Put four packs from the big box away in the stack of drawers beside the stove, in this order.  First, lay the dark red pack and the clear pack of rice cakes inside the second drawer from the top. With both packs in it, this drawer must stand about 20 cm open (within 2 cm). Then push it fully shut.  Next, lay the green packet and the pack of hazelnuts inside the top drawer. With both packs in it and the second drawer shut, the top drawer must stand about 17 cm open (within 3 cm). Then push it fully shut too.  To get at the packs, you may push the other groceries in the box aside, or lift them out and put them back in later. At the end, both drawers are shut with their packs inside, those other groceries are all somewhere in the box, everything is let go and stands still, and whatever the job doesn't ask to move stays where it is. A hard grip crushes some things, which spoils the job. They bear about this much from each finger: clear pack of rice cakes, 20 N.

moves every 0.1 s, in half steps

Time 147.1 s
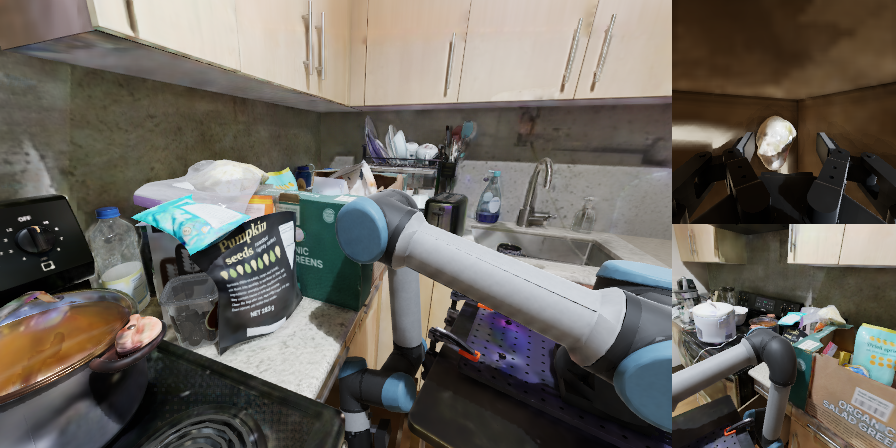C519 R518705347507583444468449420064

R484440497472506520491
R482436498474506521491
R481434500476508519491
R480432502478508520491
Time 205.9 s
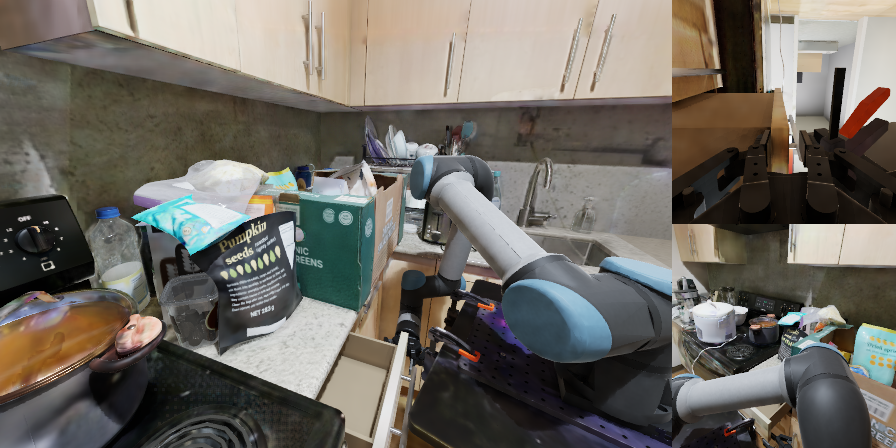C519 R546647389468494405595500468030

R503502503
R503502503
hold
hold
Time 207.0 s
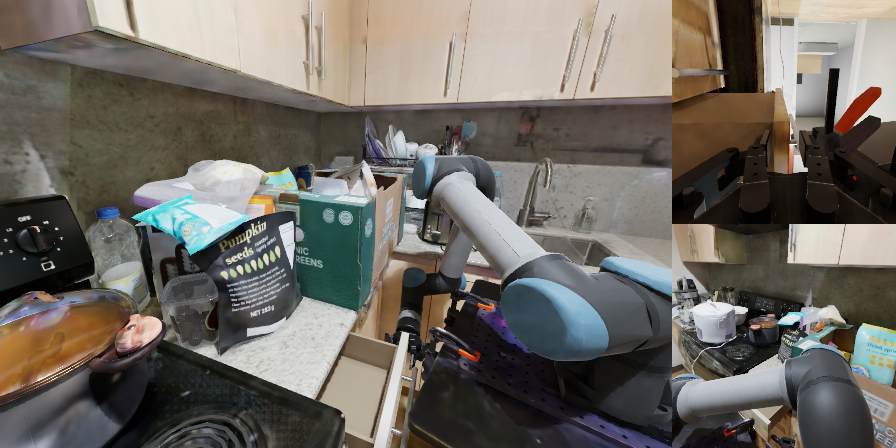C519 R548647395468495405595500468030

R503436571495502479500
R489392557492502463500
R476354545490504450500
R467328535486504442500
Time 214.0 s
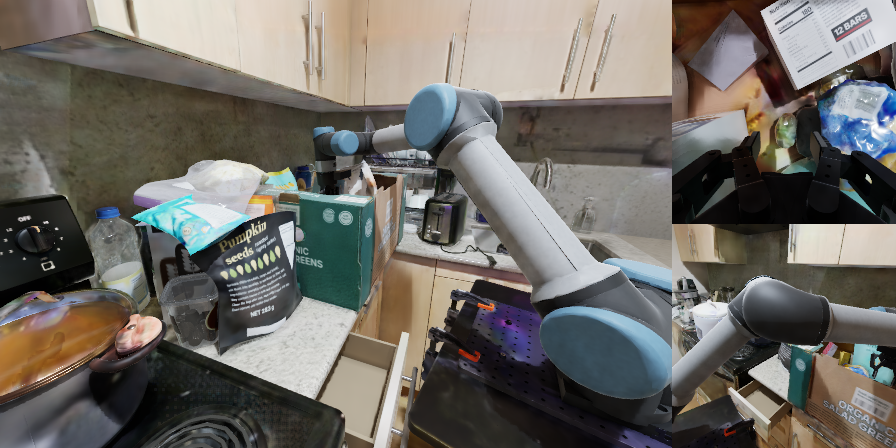C519 R494577496508600497455501411052

R480604514487504500500
R481602512489502501500
R486596510492502499500
R489588509
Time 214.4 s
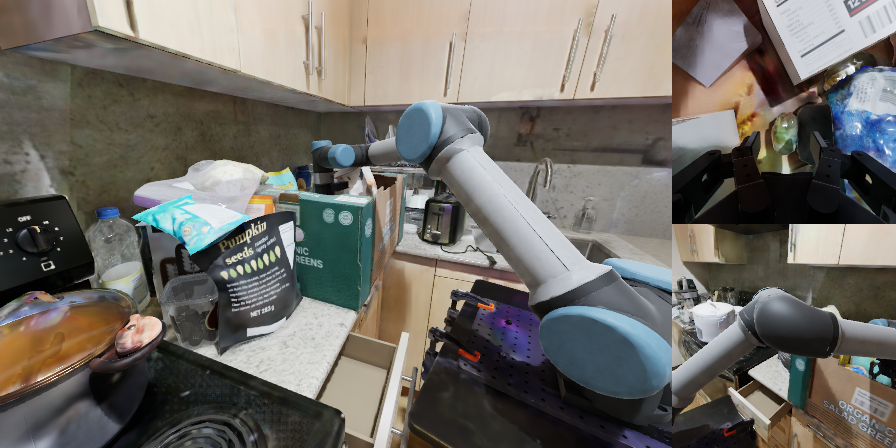C519 R492588497508599493454497411052

R489584507
R492580506
R492570504
R493564502
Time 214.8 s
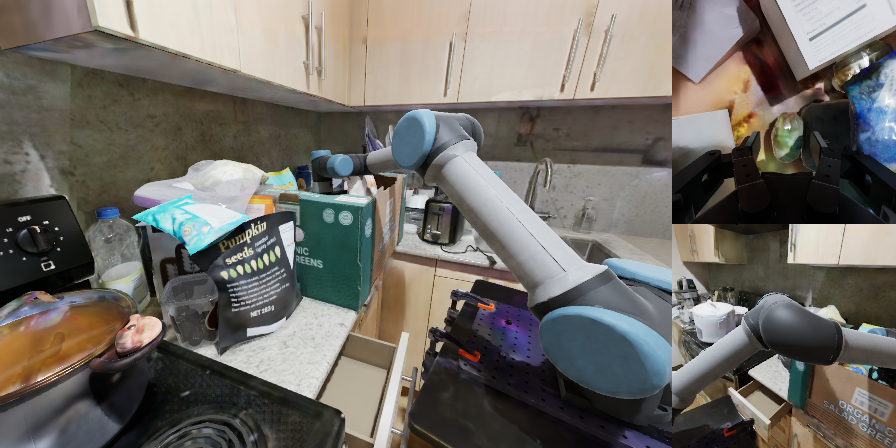C519 R491596498508599493454497411052

R496556499
R496554499
R497552497
R498550495
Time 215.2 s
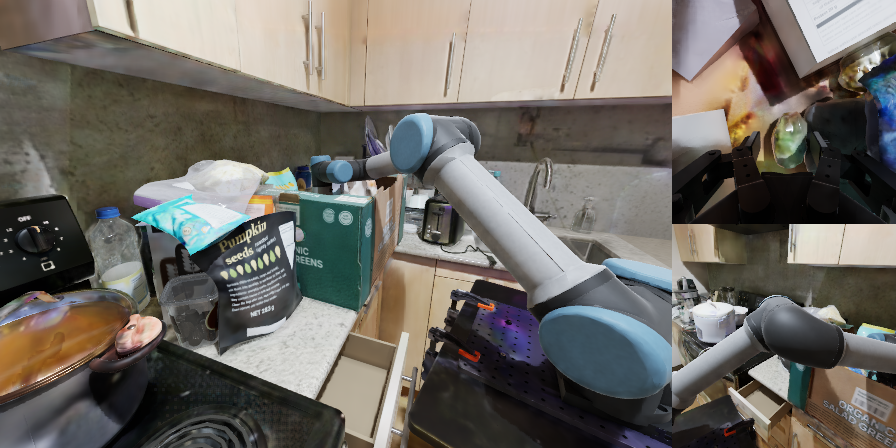C519 R491600499507599493454497411052

R498542495
R498532495
R498526495
R498520495
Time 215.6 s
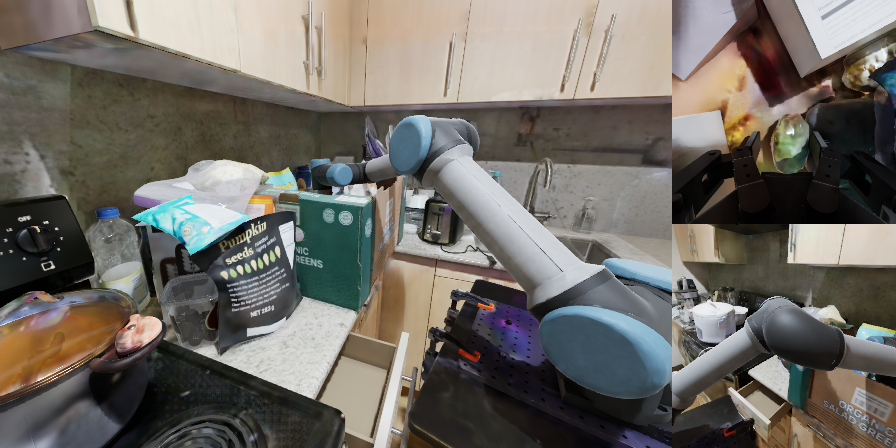C519 R491603499507599493454497411052

R497518497
R497518497
R497516497
R497512497
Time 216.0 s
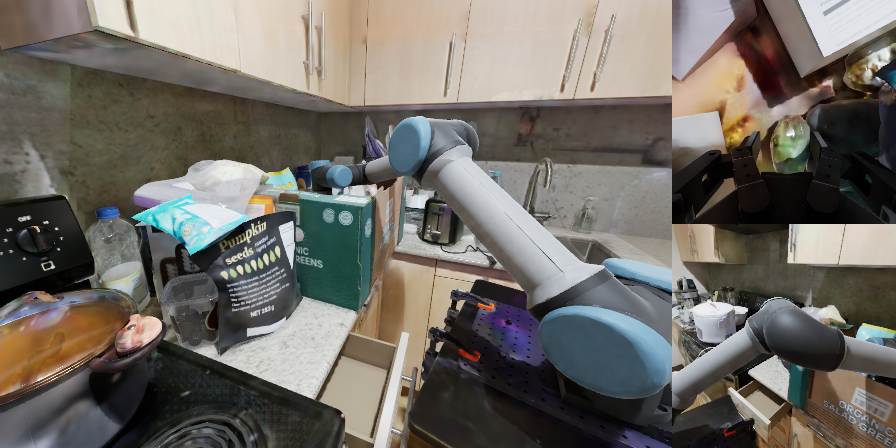C519 R491604499508599492454497412052

R497508497
R497506497
R497506497
R497506497500500500460
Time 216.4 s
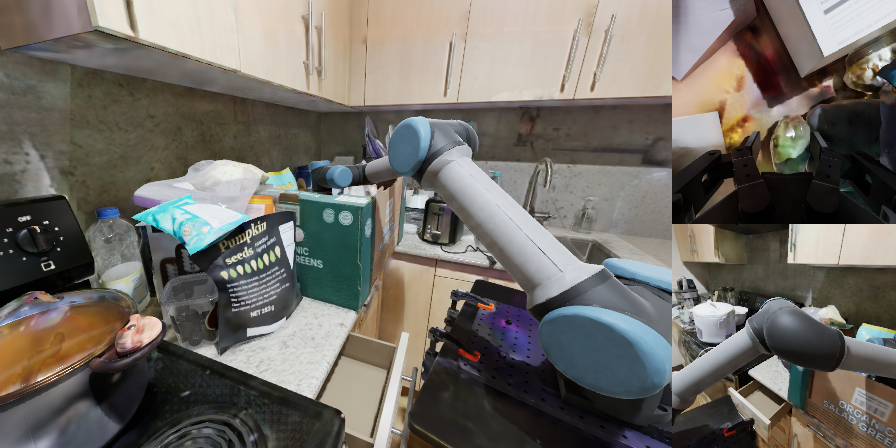C519 R491604499508599492454497412052

R497506497500500500460
R497506497500500500460
R497504497
R499504497498500499472
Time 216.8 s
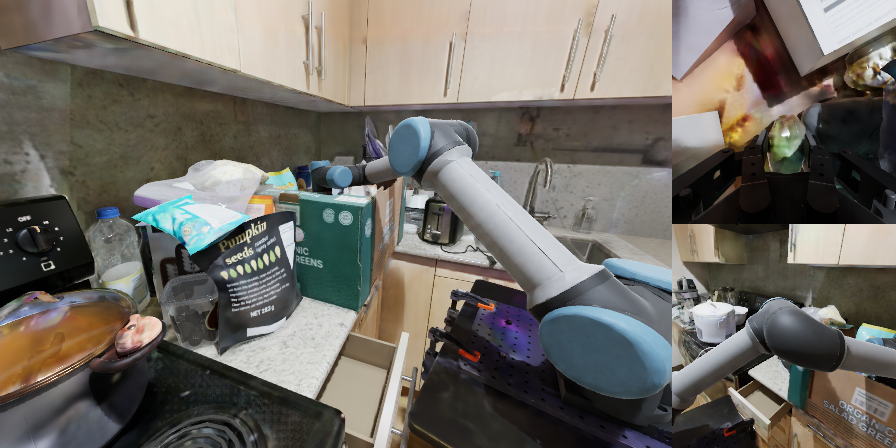C519 R491604499507599492453497412035

R499504496498500499478
R499504496498500499478
R499504497498500499478
R499504497
R499504497
R499504497
R499504497
R499504497
R499504497
R499504497
R499504497
R499504497
R499504497
R499504497
R499504497
R499492497
R499480497
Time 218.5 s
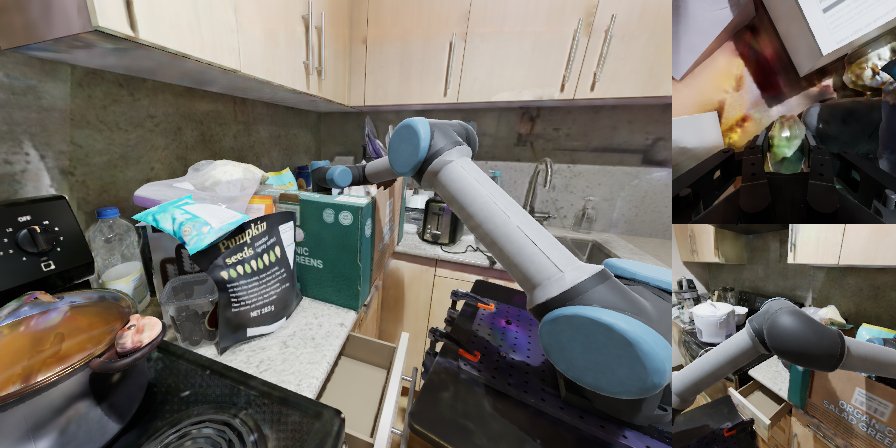C519 R491604499508599492453496412035

R501456496500498500490
R504434495
R506404494504498501490
R509380493506498500490
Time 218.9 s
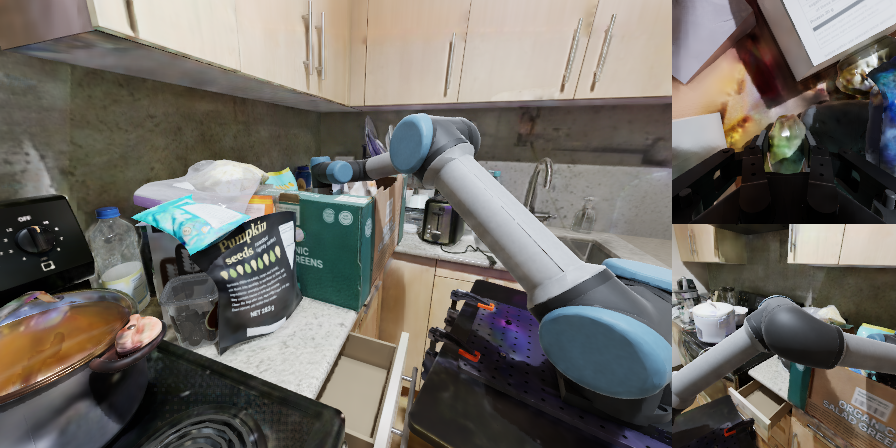C519 R491599498508599491454496411035

R513366492508500501490
R516358491508500501490
R511386491508500501490
R508418494
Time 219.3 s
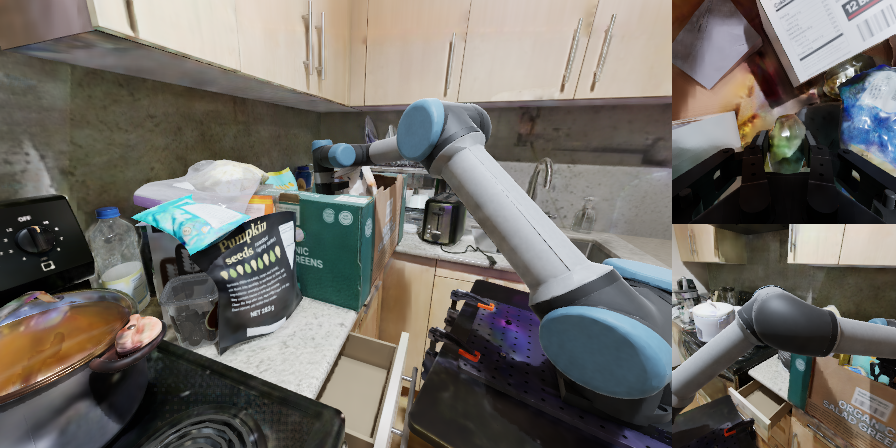C519 R493585497508600494454498411035

R506448496
R503468499
R501478498
R501484498
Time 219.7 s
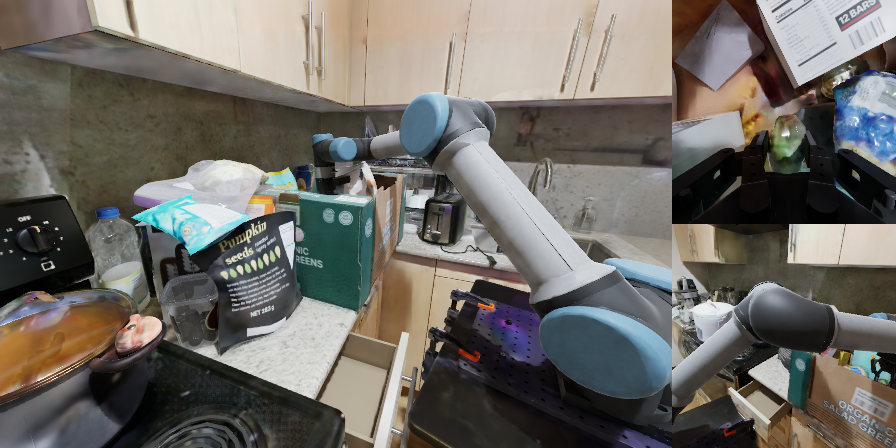C519 R493581497508600495454499411035

R501486498
R498490499
R498496499
hold
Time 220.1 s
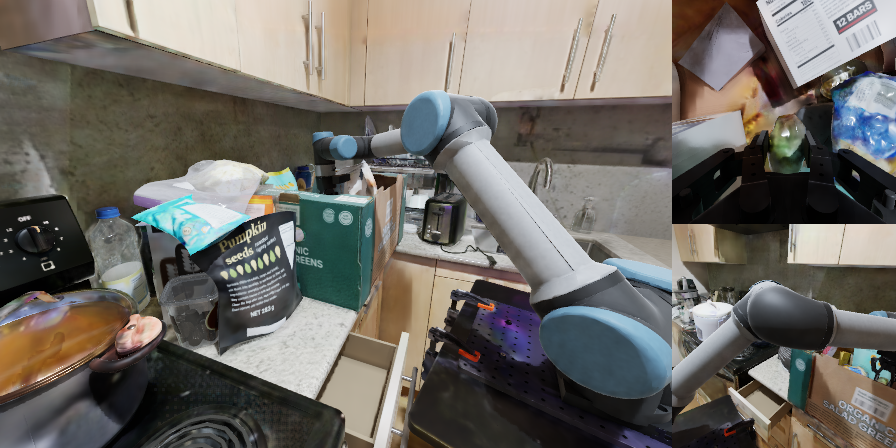C519 R493579496508600496454500411035

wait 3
R520452492501494511490
R540402482502490520490
R560356474502486530490
R574326469503484535490
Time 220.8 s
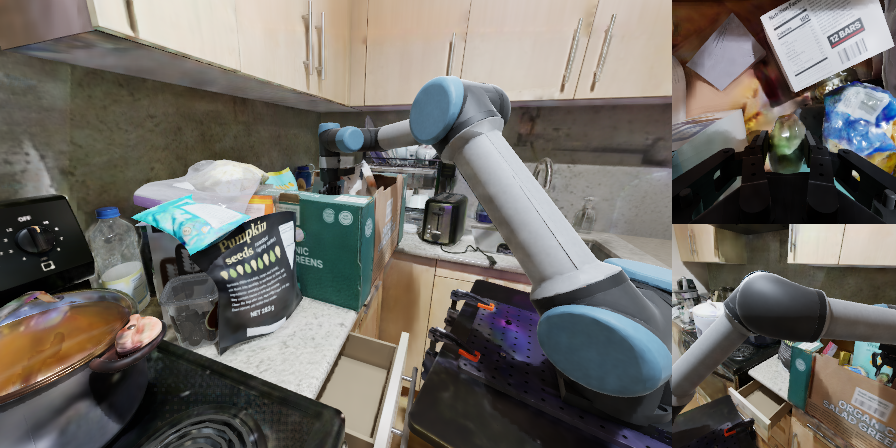C519 R496570494501600496457497410035

R586308464497486533490
R595298459494488530490
R602292455486492523490
R609286449481494517490
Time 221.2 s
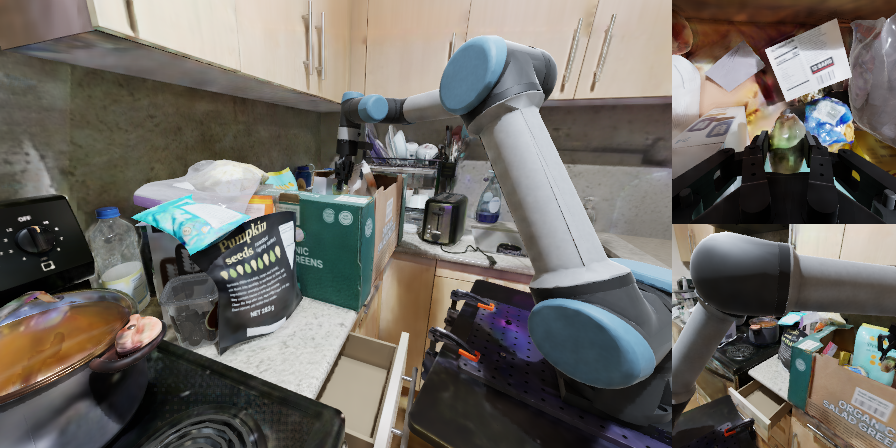C519 R507546490489599494463490408035

R613300423475498512490
R618312397471498511490
R615356351467500510490
R611396314464498511490
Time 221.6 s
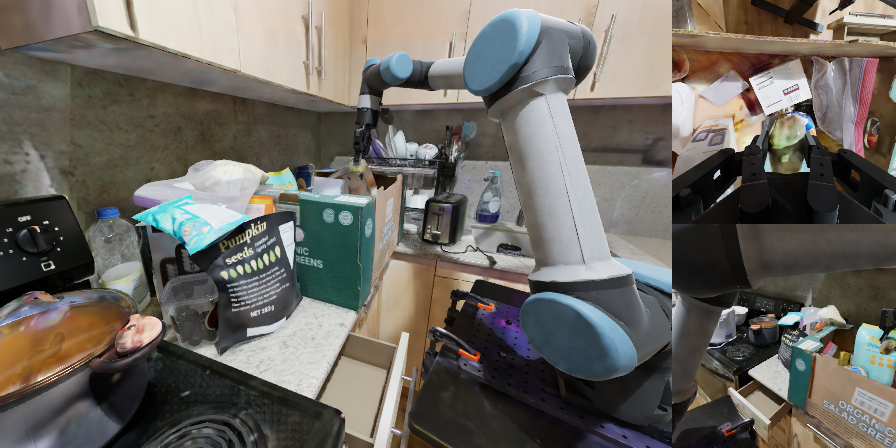C519 R520523478484597482465478409035

R604434284463498510490
R598462265461498510490
R578486262477500505490
R560502265494500500490
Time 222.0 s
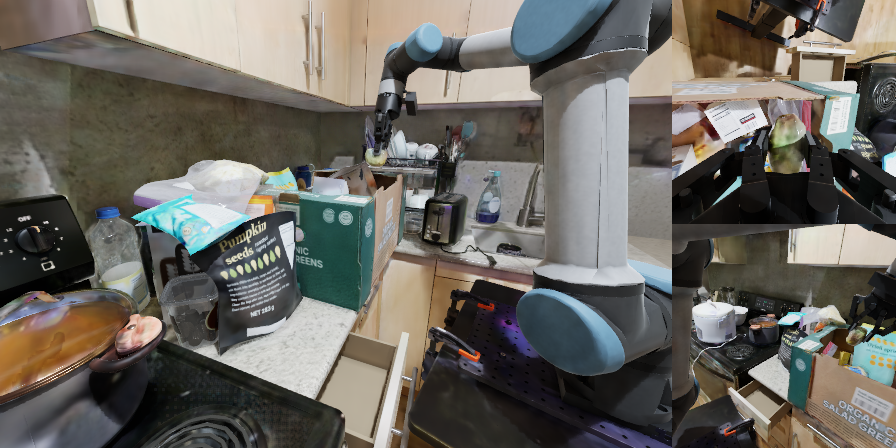C519 R532517451481593469467464413035

R534518273519502494490
R513532278537502490490
R495550289549502485490
R484566296554502485490
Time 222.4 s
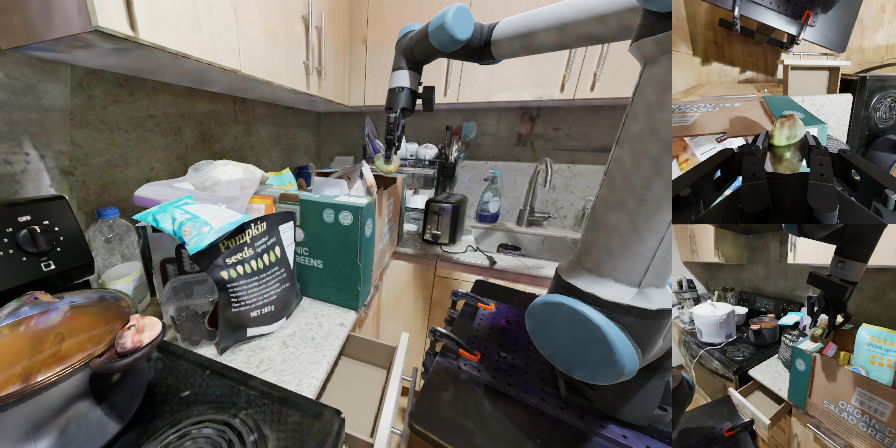C519 R534519424485597481465476409035

R472596300539502490490
R463622301523502495490
R455650307506502500490
R448670313497500503490
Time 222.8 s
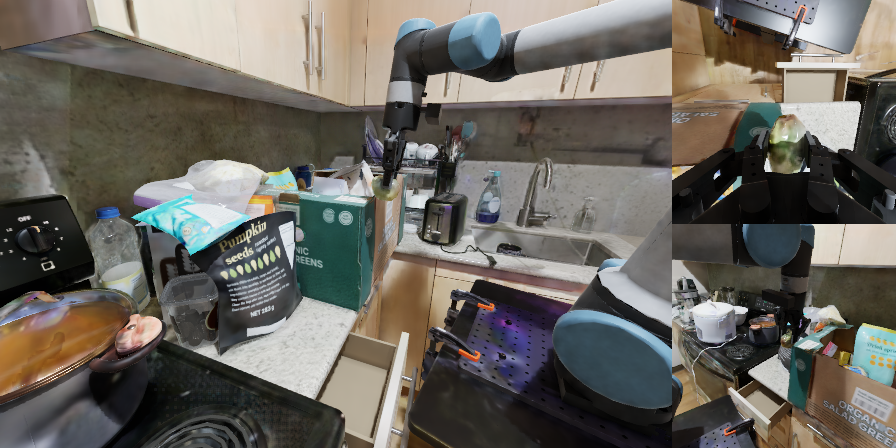C519 R529532400488599493464489407035

R446684319490500503490
R444692320488500504490
R443694322488500504490
R443696322486500504490
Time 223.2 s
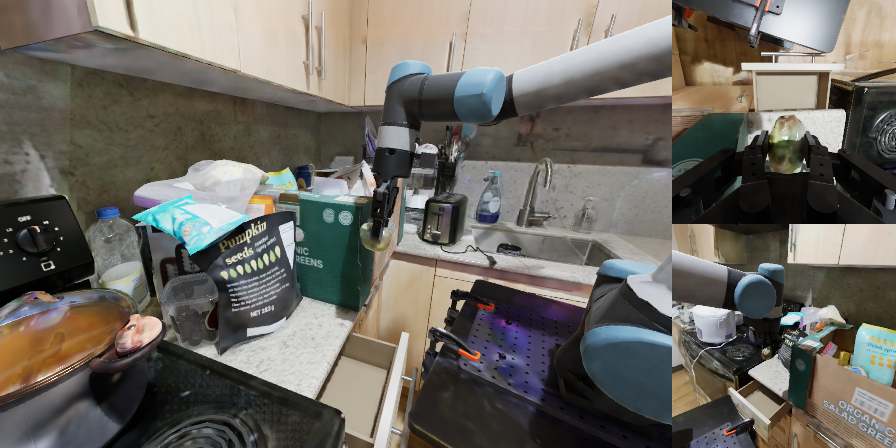C519 R522554379486598489464485408035

R449704341486500504490
R454710357485500506490
R463718392484500505490
R470722422484500505490
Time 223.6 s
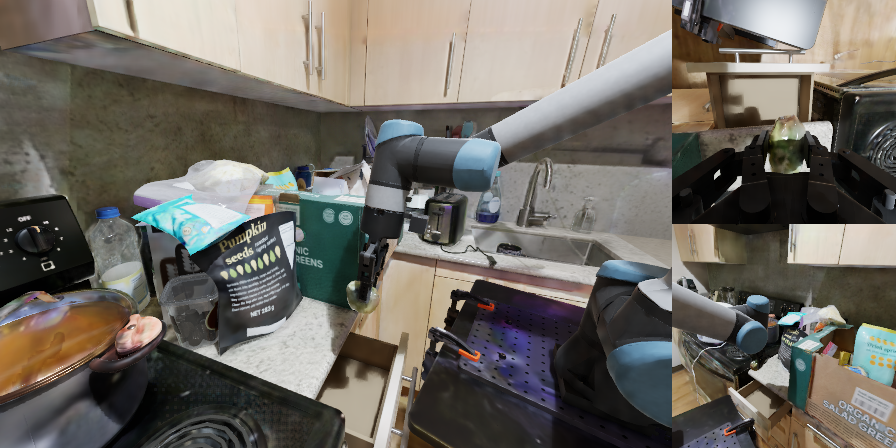C519 R515579362484597484464479409035

R477724445484500505490
R480726459486500504490
R484720467486500504490
R487714470486500504490
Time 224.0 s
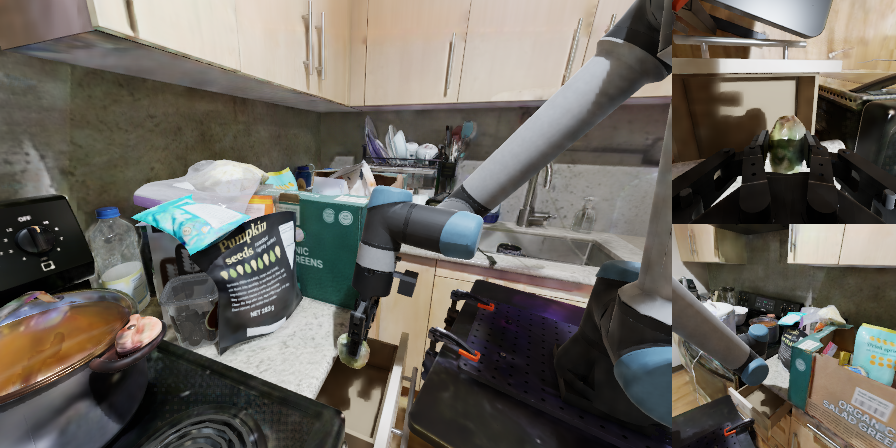C519 R512605357481596478465473410035

R490680473489500502490
R494648475490500503490
R497620478491500501490
R496602480493500502490
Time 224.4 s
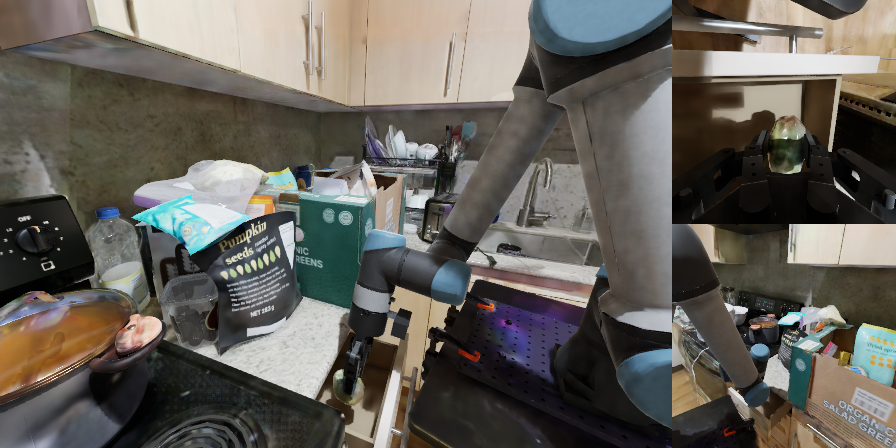C519 R510624354480595474465469412035

R498594480493500502490
R498590480493500502490
R499568485
R500546487
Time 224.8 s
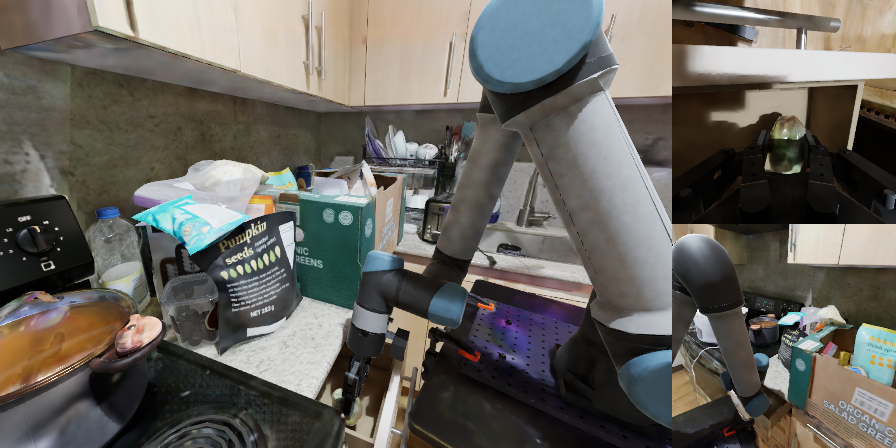C519 R509634353479594472466466412035

R501528492
R501516496
R501510496
R501506498
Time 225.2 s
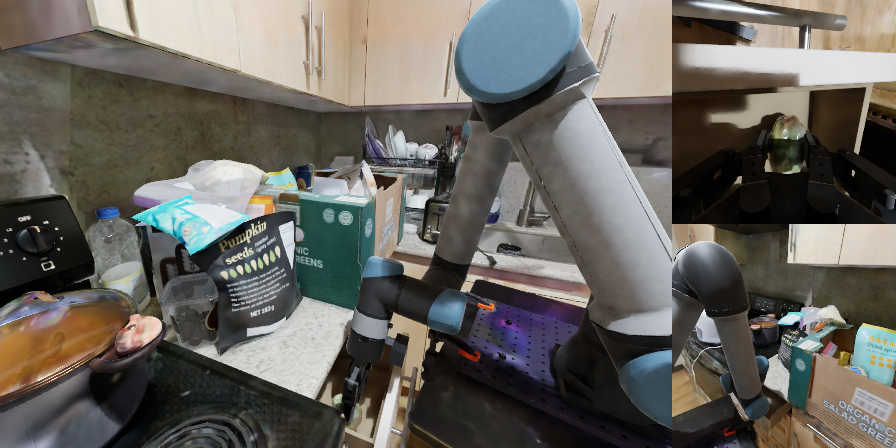C519 R509636352479593471466466413035

R501504498
hold
hold
hold
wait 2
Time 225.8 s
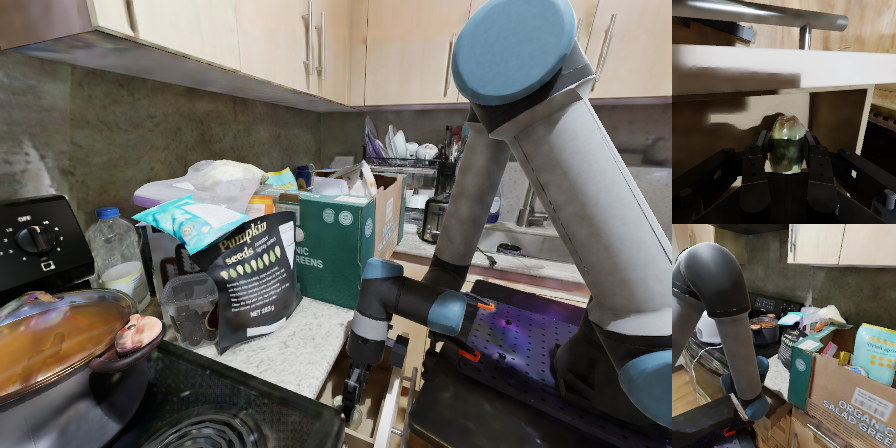C519 R510636352479593471466465413035

R500498500500500500518
R500498500500500500518
R500498500500500500518
R500498500500500500518
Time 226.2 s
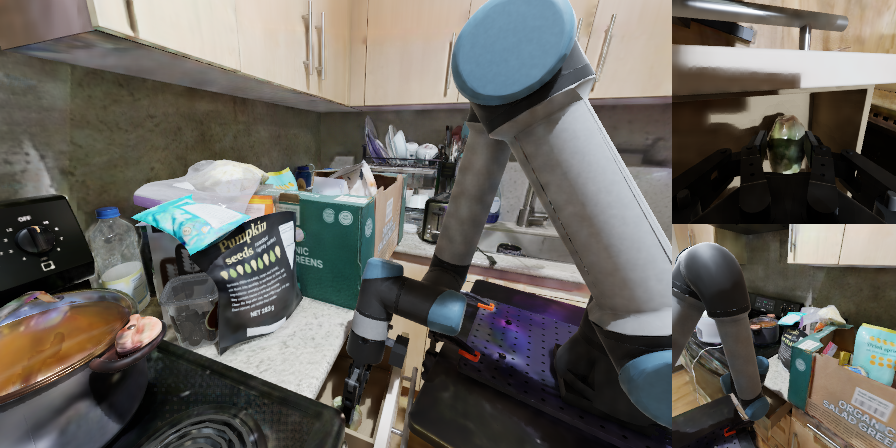C519 R510636352479593471466465413046

R500498500500500500514
hold
hold
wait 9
R506462508503500499500
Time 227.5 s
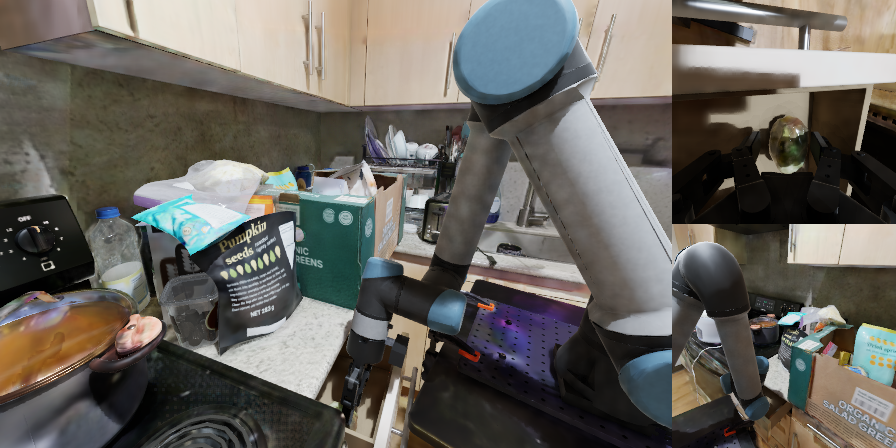C519 R510636352479593471466465413053

R511424517505500498500
R517380523508500496500
R524346529510500495500
R529310531513500494485
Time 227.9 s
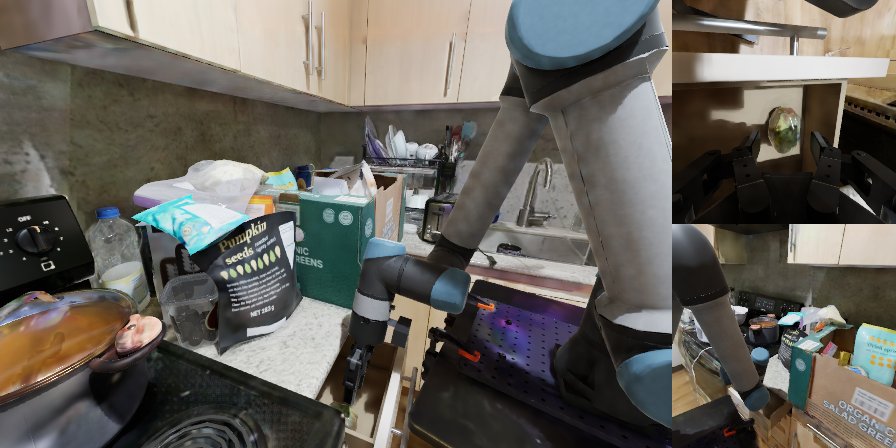C519 R511624354480594474466468412053

R533284533515500494485
R537264534515500493474
R538250536517500493474
R542250555517500493479
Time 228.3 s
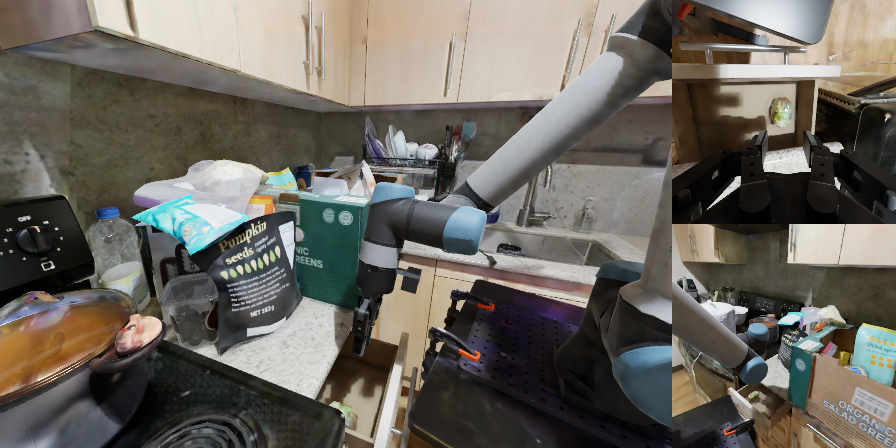C519 R514596358483596479465475410033

R547252573517500493483
R551264604516502495492
R555276629515502494494
R557286649515502494500
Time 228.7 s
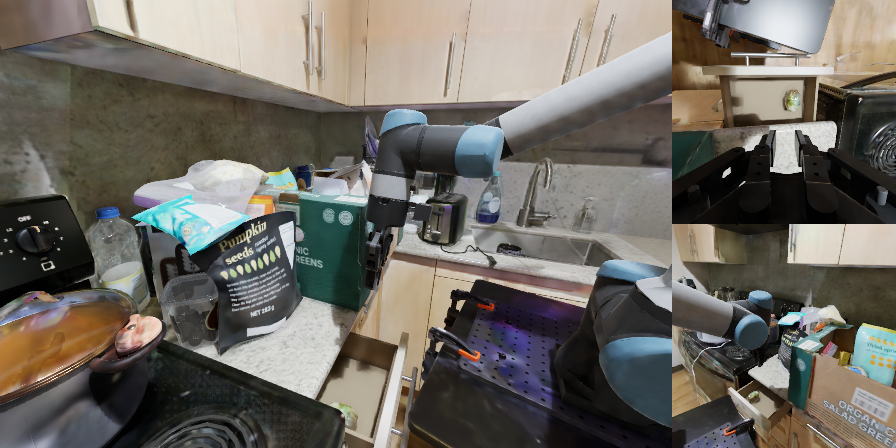C519 R520568369485598486464481408021

R559294660515500494500
R559298666515500494500
R560300671515500494500
R558310681513500494500
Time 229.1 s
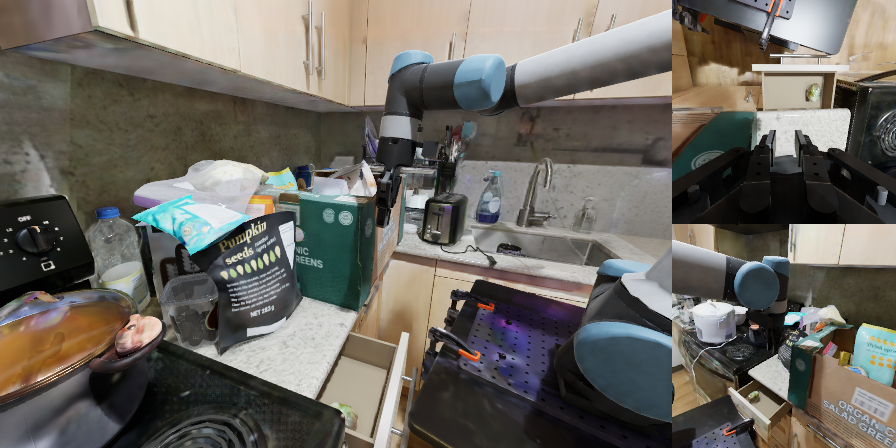C519 R526544389488599492464488408021

R557320691513498494500
R550352710505482498500
R544380727498468499500
R537412741493456502500
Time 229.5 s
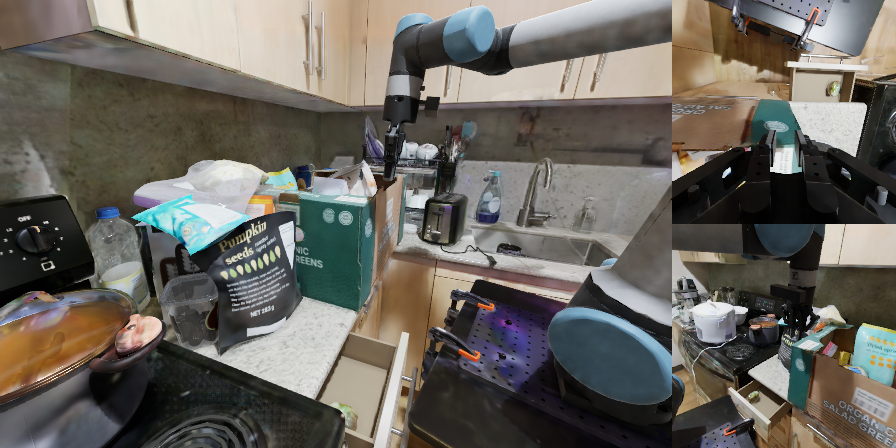C519 R531524413489599494470491405021

R531438754489446502500
R494476737490434503500
R459506717494422504500
R411542672500412506500
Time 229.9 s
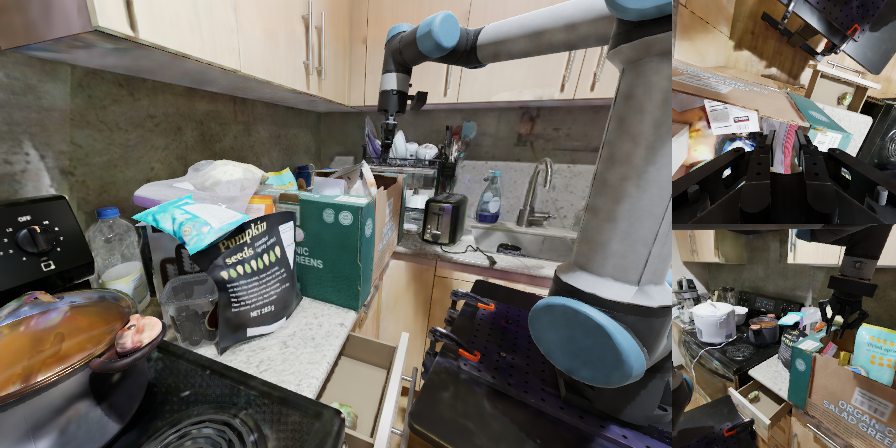C519 R531519441491599488496487401021

R371568633504404508500
R344586603507400509500
R324598581509396510500
R320608567511398512500
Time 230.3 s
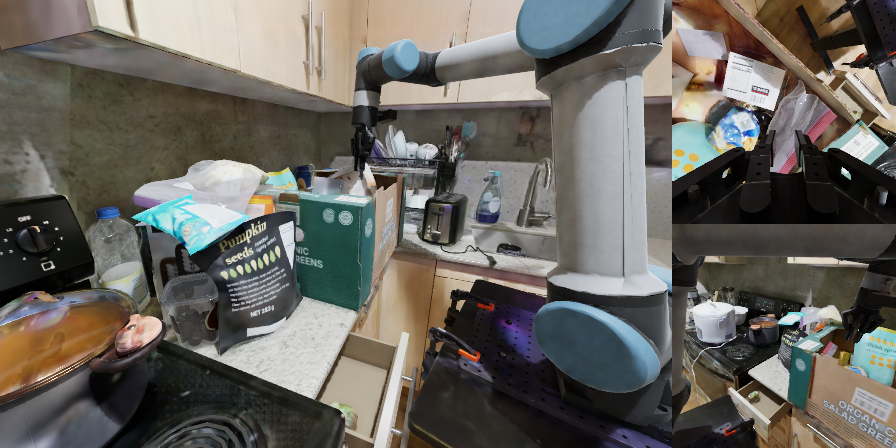C519 R514528455492599487536490407021

R322614557511400512500
R344622541506416513500
R368628528502430513500
R391632515497444514500
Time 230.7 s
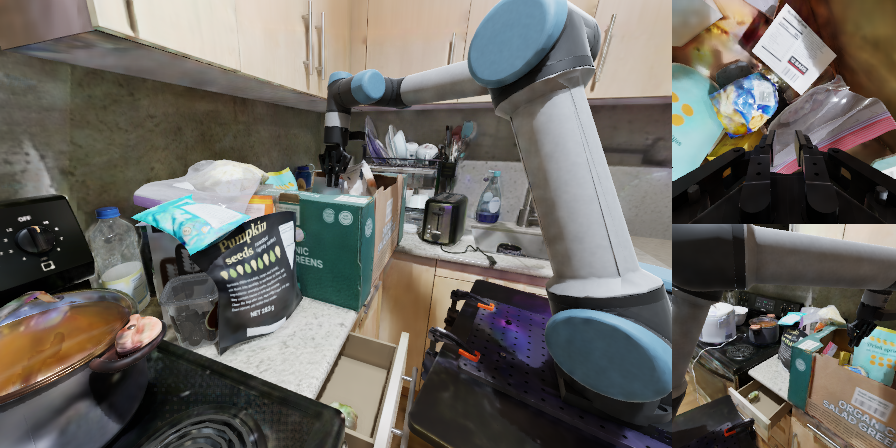C519 R495542460492599487568496426021

R406636508495452515500
R415638502492458516500
R420640500490460516500
R441610499492470510500
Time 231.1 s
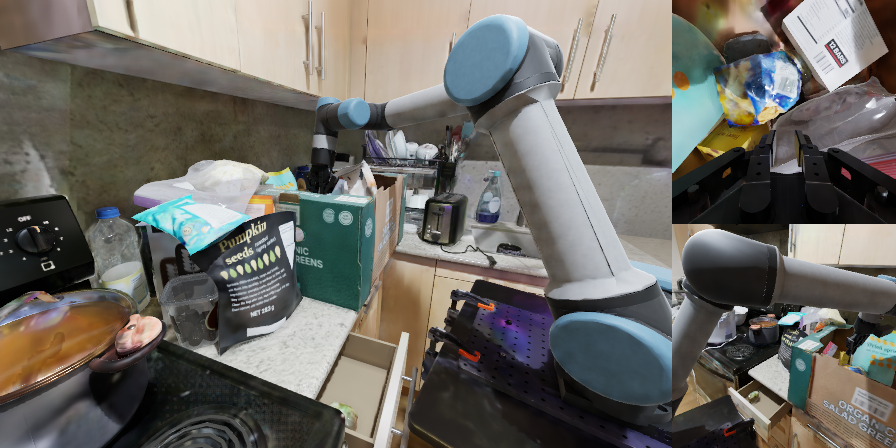C519 R484557461488598482580499440021

R461580497495480507500
R477550498497488503500
R490530499497494501500
R494518500
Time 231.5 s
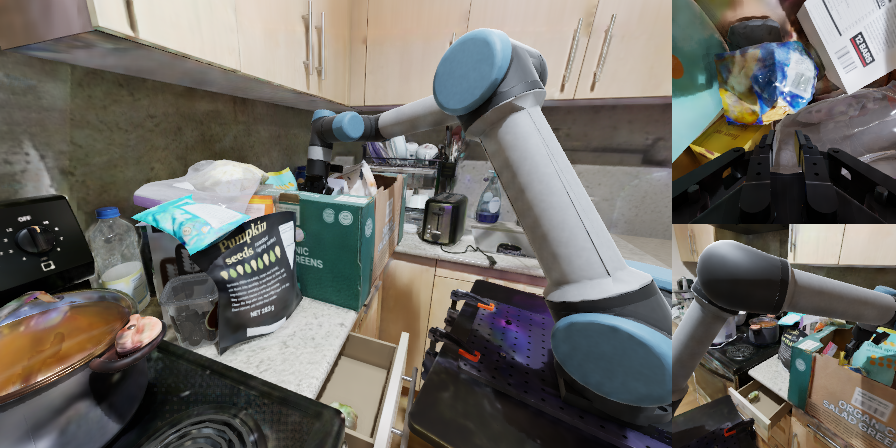C519 R481564460487597480584500446021

R498514499
R498510499
R500504500
hold
